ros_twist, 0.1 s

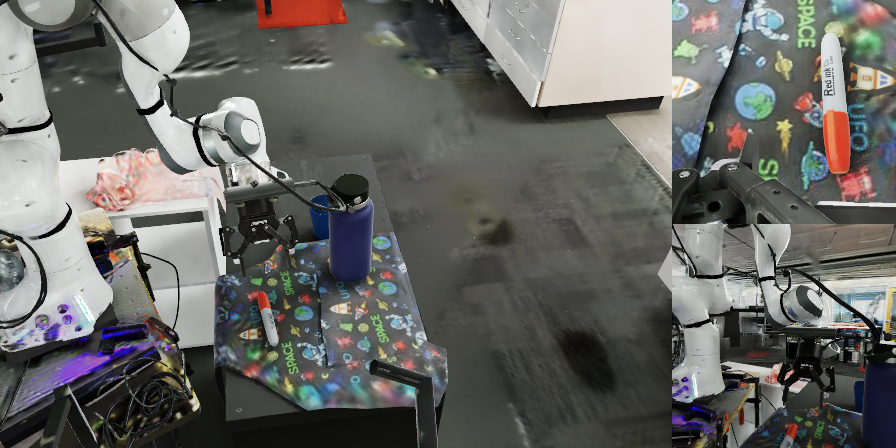R 345 -170 75, -18 -64 -75, -96 27 0, 87. Camera 32 -977 952, 38 65 -66, 86 -51 -1

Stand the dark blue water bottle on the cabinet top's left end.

twist: {linear: {x: 0.073, y: -0.010, z: 0.233}, angular: {x: 0.57, y: -0.13, z: 0.00}}
gripper: {position: 0.088}
